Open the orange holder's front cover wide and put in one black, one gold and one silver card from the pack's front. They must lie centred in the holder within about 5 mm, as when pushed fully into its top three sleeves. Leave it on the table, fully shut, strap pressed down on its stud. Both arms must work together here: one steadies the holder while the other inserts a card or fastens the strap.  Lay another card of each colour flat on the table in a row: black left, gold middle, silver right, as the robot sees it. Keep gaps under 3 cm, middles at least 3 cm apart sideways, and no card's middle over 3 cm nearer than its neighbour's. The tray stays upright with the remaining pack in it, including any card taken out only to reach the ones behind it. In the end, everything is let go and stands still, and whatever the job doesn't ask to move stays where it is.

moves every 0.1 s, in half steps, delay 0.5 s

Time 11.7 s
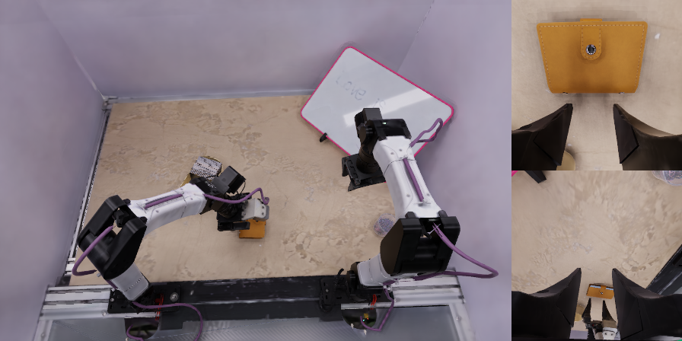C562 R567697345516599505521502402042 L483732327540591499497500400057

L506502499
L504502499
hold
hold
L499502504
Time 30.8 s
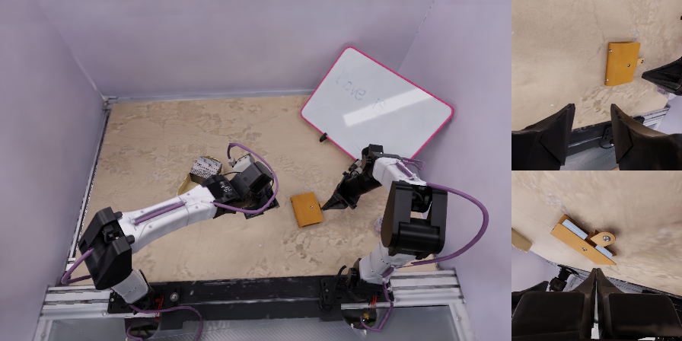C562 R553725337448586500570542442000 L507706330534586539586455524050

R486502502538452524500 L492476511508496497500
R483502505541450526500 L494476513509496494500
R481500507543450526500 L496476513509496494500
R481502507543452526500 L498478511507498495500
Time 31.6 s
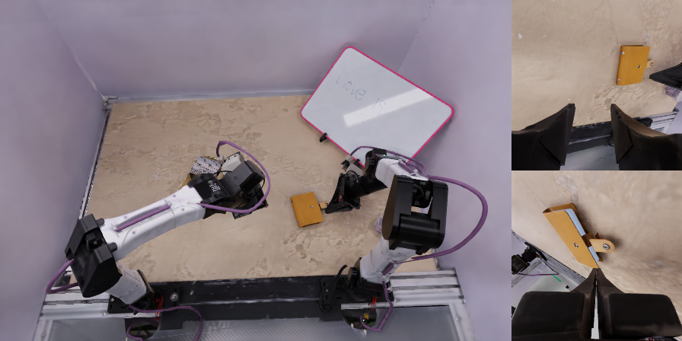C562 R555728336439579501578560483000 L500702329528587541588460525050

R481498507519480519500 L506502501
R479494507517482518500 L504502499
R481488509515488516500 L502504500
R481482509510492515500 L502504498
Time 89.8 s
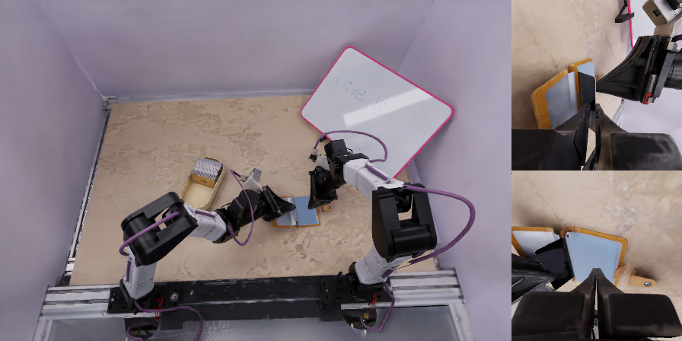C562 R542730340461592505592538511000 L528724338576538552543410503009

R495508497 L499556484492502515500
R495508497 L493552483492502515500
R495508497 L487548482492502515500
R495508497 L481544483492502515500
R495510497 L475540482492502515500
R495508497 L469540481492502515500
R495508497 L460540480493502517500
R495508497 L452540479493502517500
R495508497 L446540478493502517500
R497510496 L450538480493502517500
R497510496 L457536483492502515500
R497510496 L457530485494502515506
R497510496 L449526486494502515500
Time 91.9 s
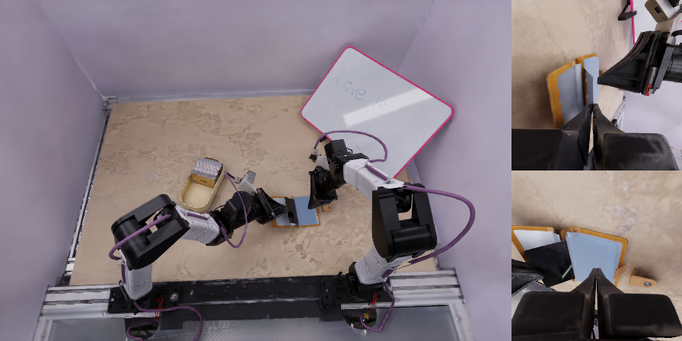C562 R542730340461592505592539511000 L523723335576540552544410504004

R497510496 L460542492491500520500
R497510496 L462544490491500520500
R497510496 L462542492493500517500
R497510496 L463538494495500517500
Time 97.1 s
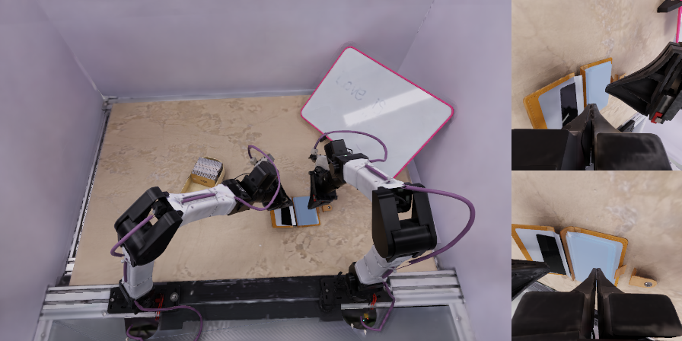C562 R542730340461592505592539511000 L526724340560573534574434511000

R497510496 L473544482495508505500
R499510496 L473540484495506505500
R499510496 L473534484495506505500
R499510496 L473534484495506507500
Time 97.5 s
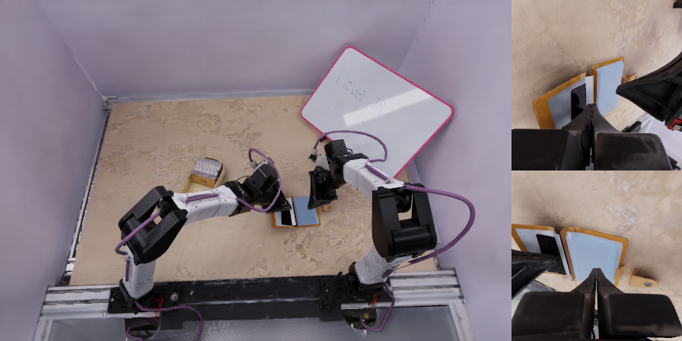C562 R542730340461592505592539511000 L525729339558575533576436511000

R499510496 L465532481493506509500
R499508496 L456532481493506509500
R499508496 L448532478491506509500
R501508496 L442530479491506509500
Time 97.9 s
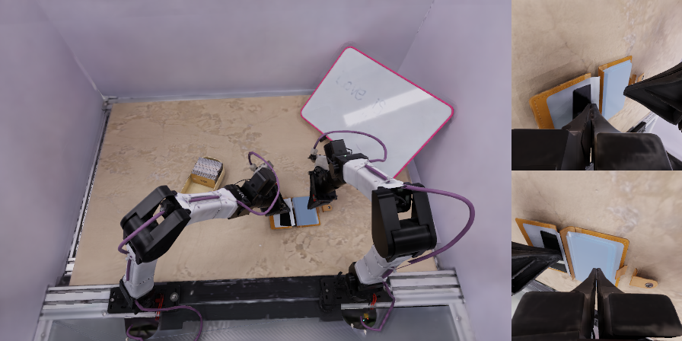C562 R541730340460592505591539512000 L525731338559574532576436510000

R501508496 L436526480491504509500
R502508498 L432524478492504513500
R501508496 L428524479492504513500
R501508496 L430524479494504515500
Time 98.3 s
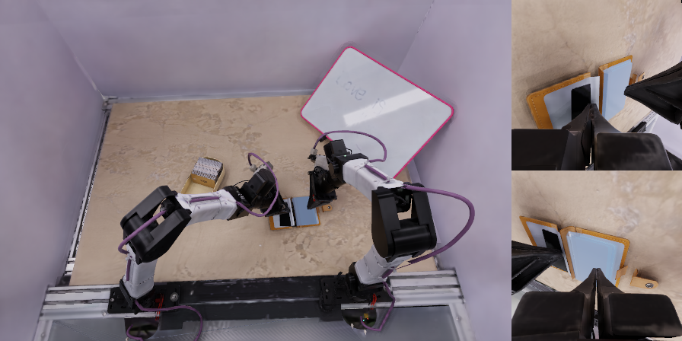C562 R541730340460591505591539512000 L525732338560573533575435509000

R501508496 L438524479494504513500
R501508496 L446524480494504513500
R502508498 L455508483494504513500
R501508496 L457494483494504513500
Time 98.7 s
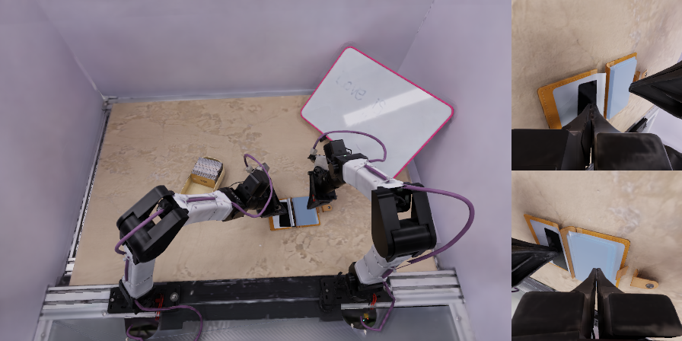C562 R541730340460591505591539512000 L522733337562572531574433509000

R501508496 L457474483494504513500
R501508496 L459456484494502511500
R501508496 L466456491495502509500
R501508496 L475462498
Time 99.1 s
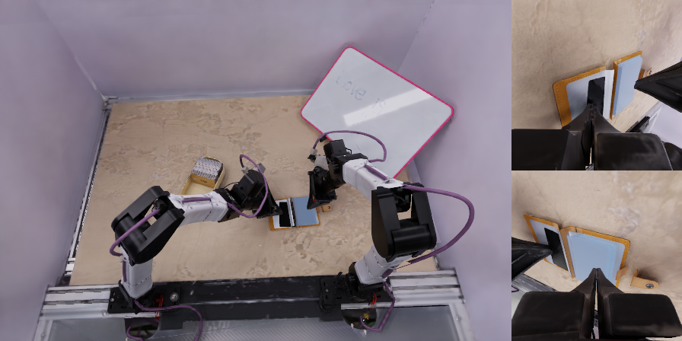C562 R541730340460591505591539512000 L519733337561573531574434509000

R501508496 L480474501
R502508498 L478484500
R502508498 L478486500
R501508496 L480482501
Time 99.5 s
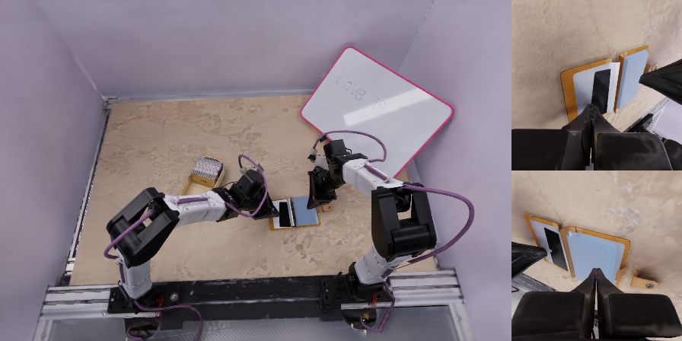C562 R541730340460591505591539512000 L516731334558576529577437510000

R501508496 L484482503
R502508498 L490486502
R502508498 L496494499
R502508498 L499504496
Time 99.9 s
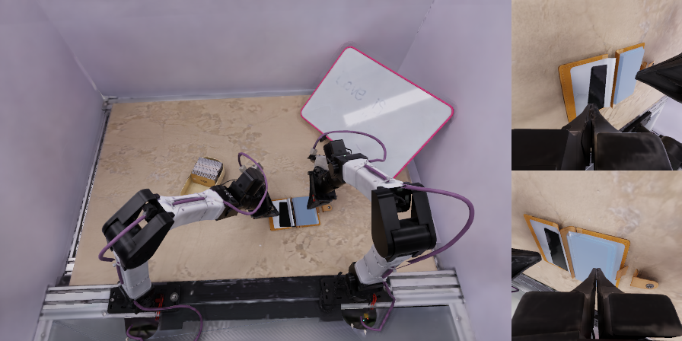C562 R541730340460591505591539512000 L516729334557577528578438510000

R501508496 L500506498
R501508496 L502504498
R501508496 L502504498
R501508496 L502504498
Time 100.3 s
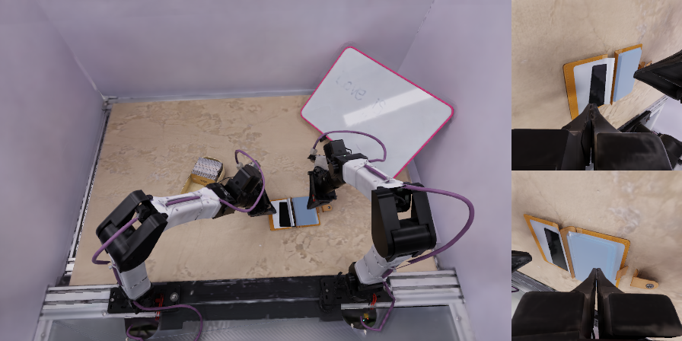C562 R541730340460591505591539512000 L513727335557577529578438510000

R501508496 L502504498
R501508496 L502504498
R501508496
R504508497
R501508496
R501508496
R501508496
R501508496
R501508496
R503508495
R503508495
R501502496
R503496495
R503490495
R501484496
R503470495 L502498500505514505500
R501454496 L504492499508528511500
R528440500500498500500 L504490501510538515500
R549426502501500506500 L506488501511540517500
R566416506504500512500 L499492496511540517500
R552424506504500512500 L493502491507530517500
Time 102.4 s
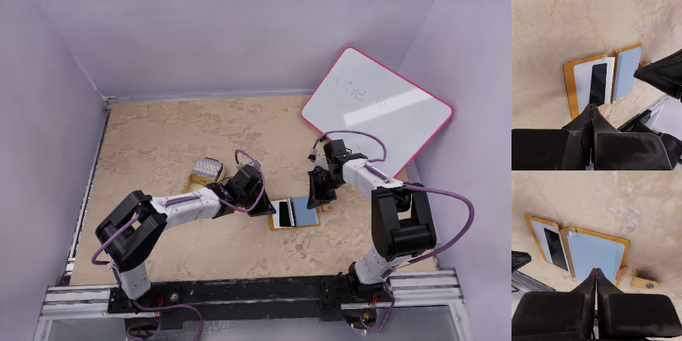C562 R541730340460592505591539512000 L513727335557577529578439509000

R547432503504496515500 L490502489505530517500
R549442500503492518500 L493500491507532517500
R563444502501494520500 L497496492507536517500
R551452504503496518500 L495496493506530513500
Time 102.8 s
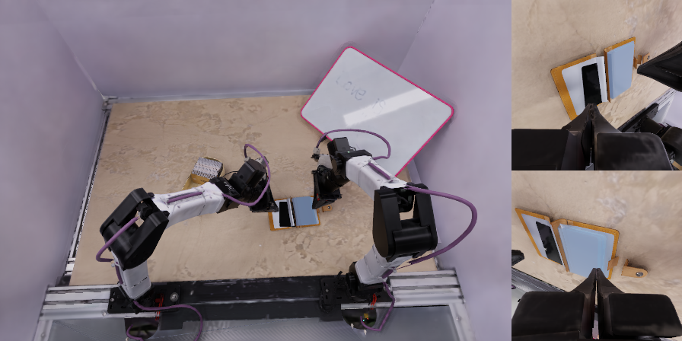C562 R547728340464593503593536511000 L516724336558577525581441495000

R549458502501494518500 L494498491506530515500
R548460498499492520500 L492500489505532517500
R561456504499494520500 L496496490507536517500
R550458506501498518500 L496496490504530515500
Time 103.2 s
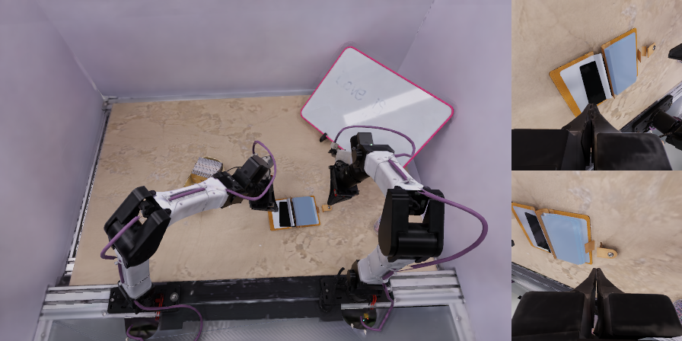C562 R559722341463593505592537510000 L516724336556580520582446482000

R518462497501496516500 L496496485507538517500
R487464494501494516500 L499496480507544521500
R479464495501496516500 L505494481510554523540
R478466501502498514500 L506496477512558524540
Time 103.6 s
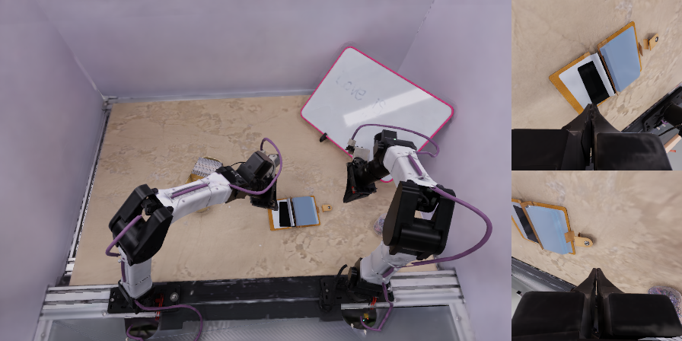C562 R570720343460592505591539509000 L516723336555582516582452470000

R478466503502498514500 L502498475512560526540
R479468505504500514500 L498502472511560529540
R480470503504500512500 L496506476511560531540
R486480498502500510500 L494508477513558530531
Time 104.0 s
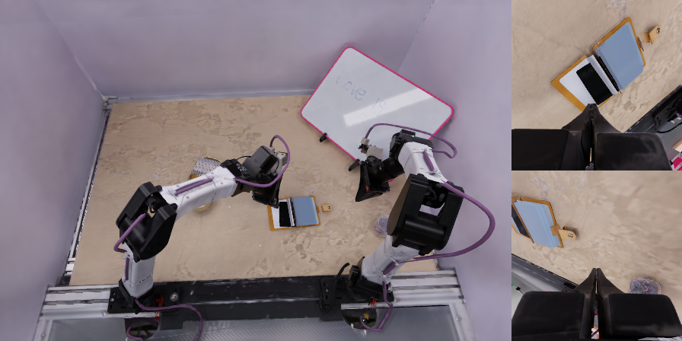C562 R578720343459591504591541509000 L517721338552585513579458456005

R489486498 L491510479513558532511
R496490501 L489510480515558532505
R500494502 L489510482515558532500
R502498502 L485512482515558532500
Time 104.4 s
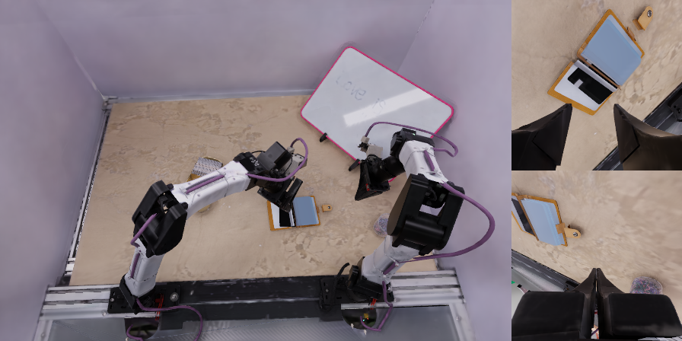C562 R576718343456590504589544510000 L521720337547588506568468434068

R502498502 L483514482516558534500
L481514483516558534500
L479516483516558534500
L475516484516558534500
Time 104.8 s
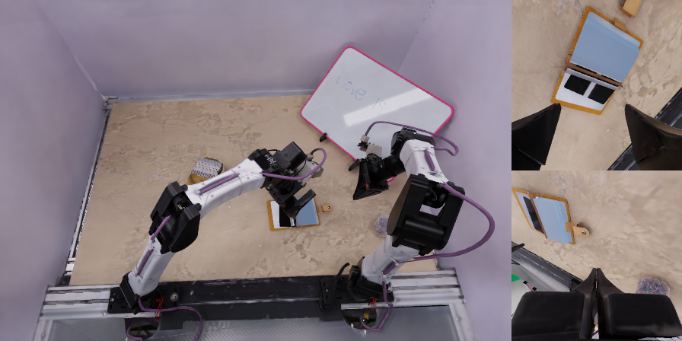C562 R575716343452588503587548510000 L525721336539592501548481415089

L473518486511548529500
L474518488508536525500
L476518490505526519500
L481518493505520517500
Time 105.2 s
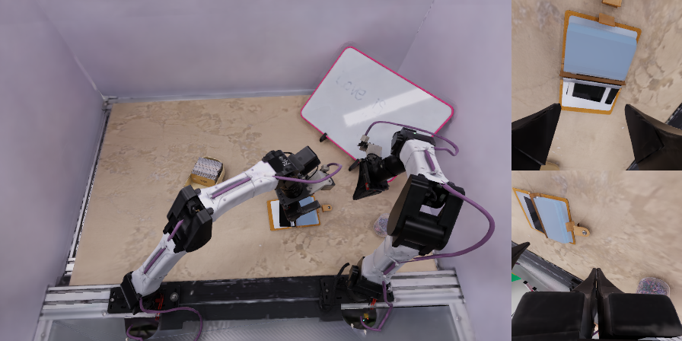C562 R575716343452588504587548510000 L526723335530595500529491405089

L485516492504518514500
L486520490504516514500
L488516490504514514500
L488514490502512512500
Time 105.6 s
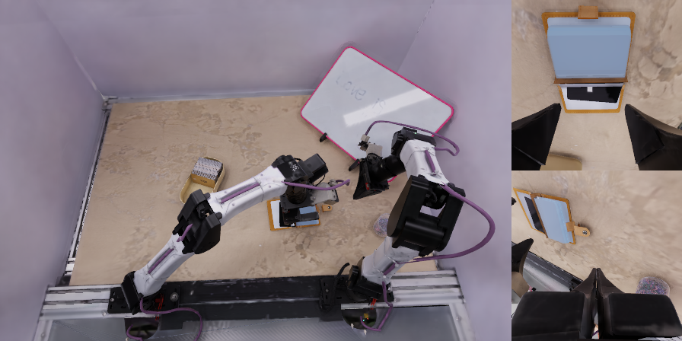C562 R575715343452588504587547510000 L526726334522598500510498401089

L488514490502508512500
L486510490500506510500
L487506492502506510500
L489506492502506510500
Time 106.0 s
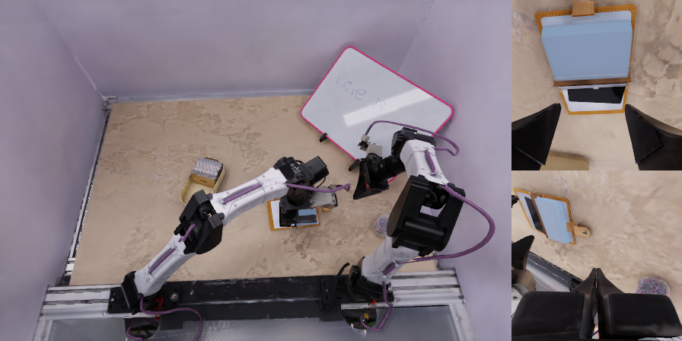C562 R575715343452588504587547510000 L525727334519598501503500400089

L488506490499506508500
L488504490499504508500
L491502493
L492500499
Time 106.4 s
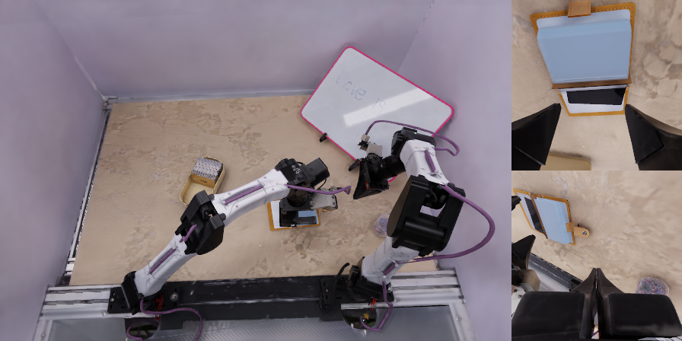C562 R575715343452588505588547511000 L525728334518598501502501400089

L496500501
hold
hold
L502496502
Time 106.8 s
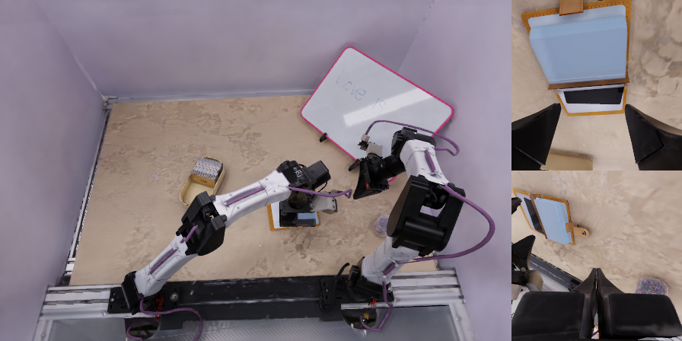C562 R575715343452588505588547511000 L524729333515599501499501400089

L502498502
L502498502
L502496502
L502498502
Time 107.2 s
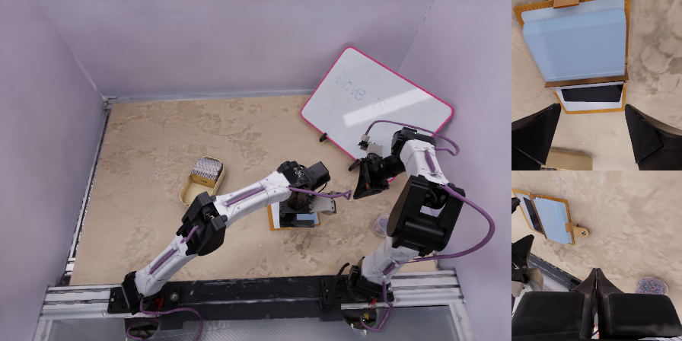C562 R575715343453588505588547511000 L523729333513599501499501400089

L502498502
L502498502
L502498502
L502498502
L502498502
L502498502
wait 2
L505504503
L505508505
L507512507
L505520505
L503526504
L501522504
L498518502
L494518501
L492518499
L491518497
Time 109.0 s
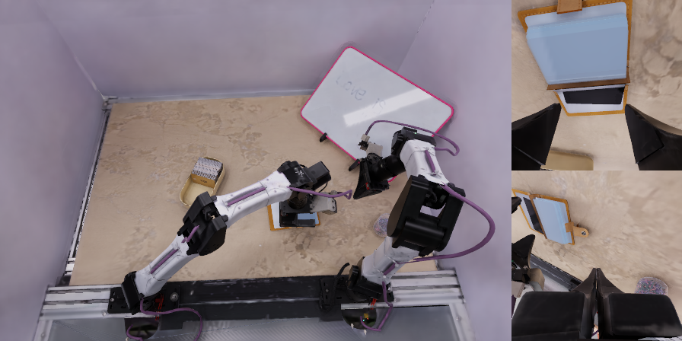C562 R575715343453588505588547511000 L524730333514599501499501400089

L491518497
L491516497
L494510499
L498508498
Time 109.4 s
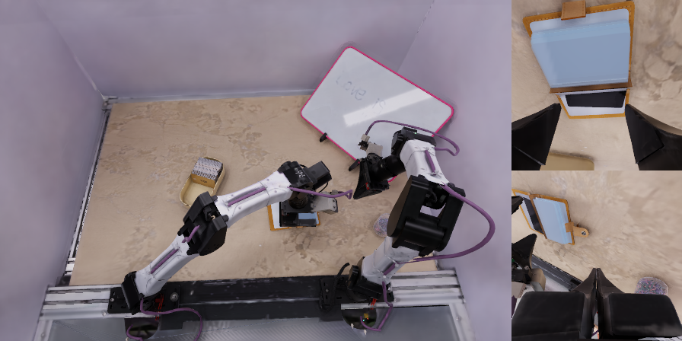C562 R575715343453588505588547511000 L525730334515599502499502400089

hold
hold
hold
hold
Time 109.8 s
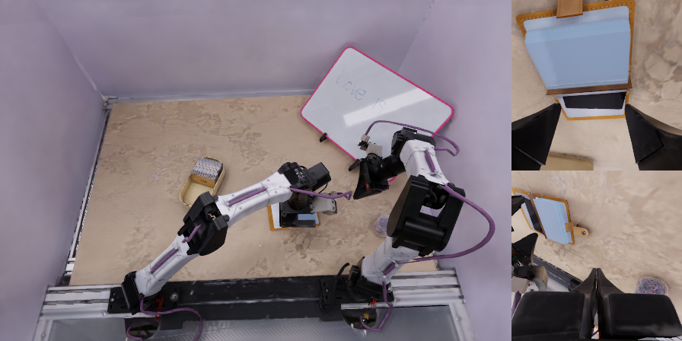C562 R575715343453588505588547511000 L525732333514599501499502400089

hold
L500502500
L500504500
L500508500
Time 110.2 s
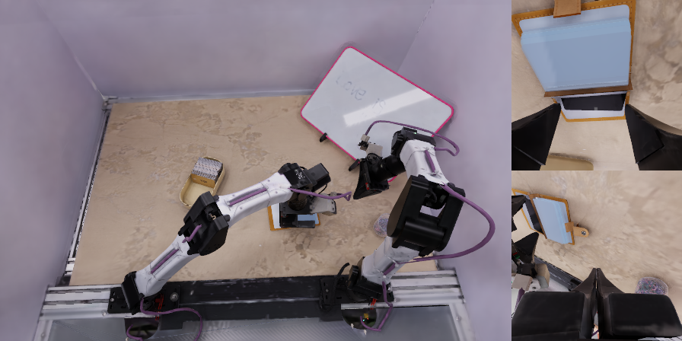C562 R575715343453588505588547511000 L524733333514599501499501400089

L500510500
L500510500
L502510500
L502508500
L502506502
L500504502500500498495
L502504502500500498495
L502504500500500498494
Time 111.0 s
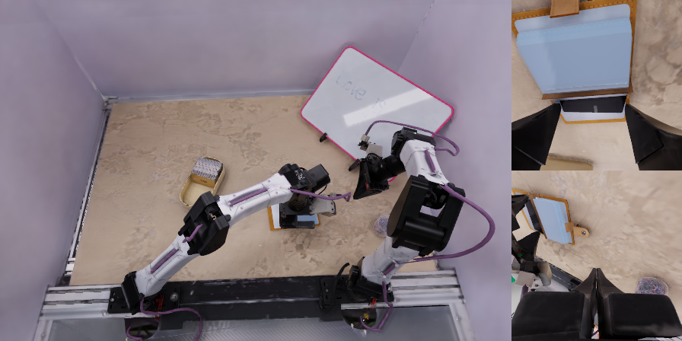C562 R575715343453588505588547511000 L524734333513599501499501400089

L502504502502500498494
L502502502502500498495
L503502504502500498495
L503502504502500500507
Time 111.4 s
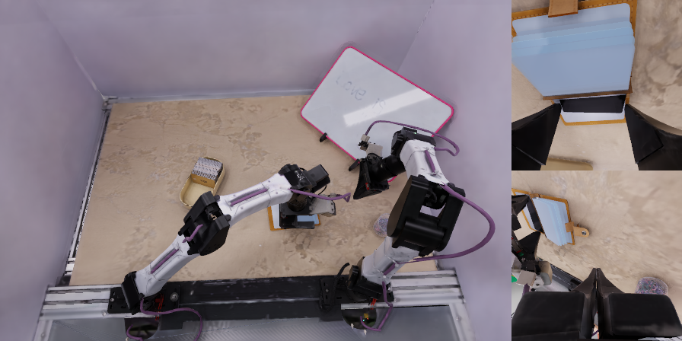C562 R575715343453588505588547511000 L524734333513599500499501400087

L503502504
L503502504
L503502504
L503502504
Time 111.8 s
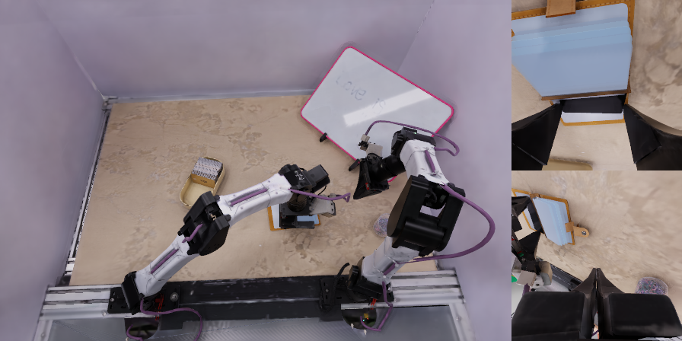C562 R575715343453588505588547511000 L524734333514599500499500400085

L503502504
L503502504
L501502504
L503502504
L503502504
L503498504
L501492504
L499492504
L496492503
L490492504
L482492501
L474492502
L468492501
L462494502
L456494501
L449496500499500508500
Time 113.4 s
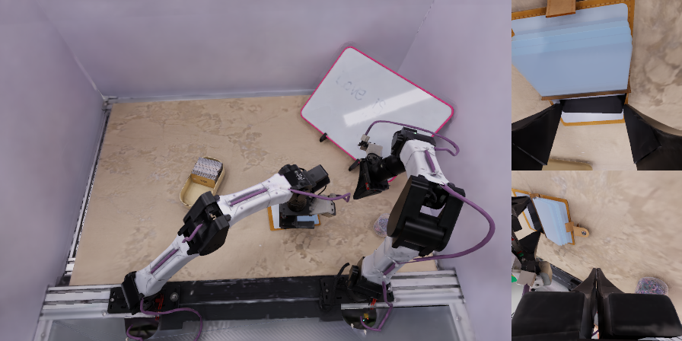C562 R575715343453588505588547511000 L524734333514599500499500400085

L445496501497500509500
L445484499498502511500
L445472499498502511500
L441444497500502510500
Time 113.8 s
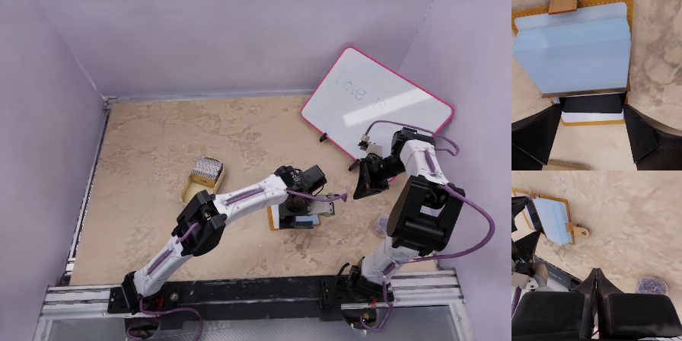C562 R575715343453588505588547511000 L524734333518598502499502400085

L434416494500502510500
L445416497501500508500
L466422501
L483438505506500497500
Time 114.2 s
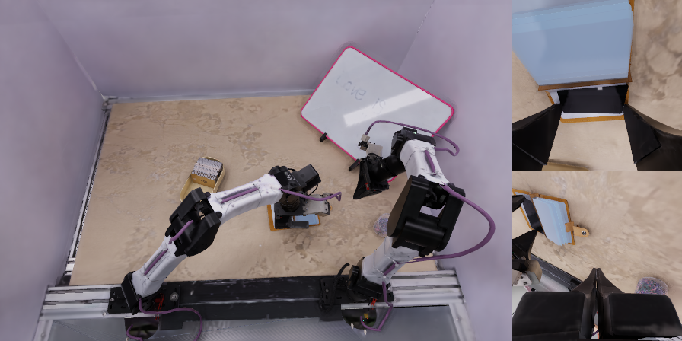C562 R575715343453588505588547511000 L521734333519598501499501400085

L488452504506502497500
L491458506506502497500
L491458506506500497500
L493460505506500497500
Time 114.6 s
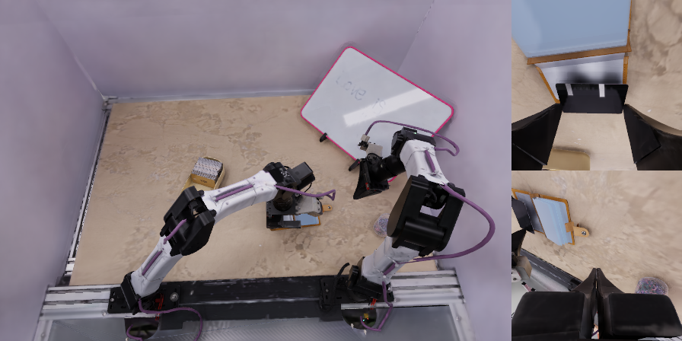C562 R575715343453588505588547511000 L513730332513599498499498400085

L495468505
L499484504
hold
L502506502
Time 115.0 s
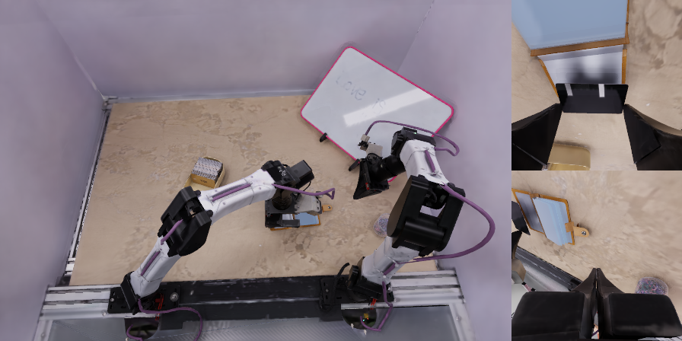C562 R575715343453588505588547511000 L513728331513599498499499400085

L504506501
L504506501
L504506501
L504506501
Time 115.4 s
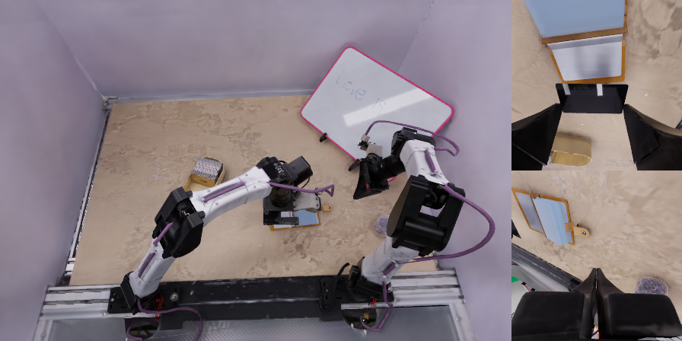C562 R575715343453588505588547511000 L512723332514599501499501400085

L504506501
L504506501
L502506502
L502508500
L502508500
L500508500
L500508500
